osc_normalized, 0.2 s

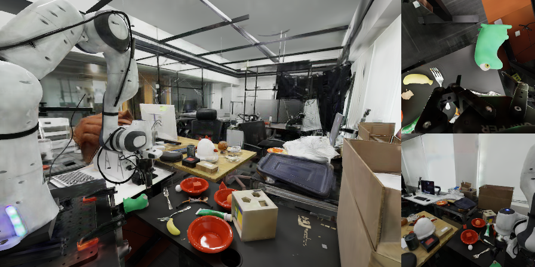R 366 207 117, -1 0 -100, 4 100 0, 85. Camera 169 -561 548, 56 81 -20, 82 -57 0

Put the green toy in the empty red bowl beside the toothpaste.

[-0.072, 0.042, -0.012, 0.004, 0.002, 0.018, -0.93]
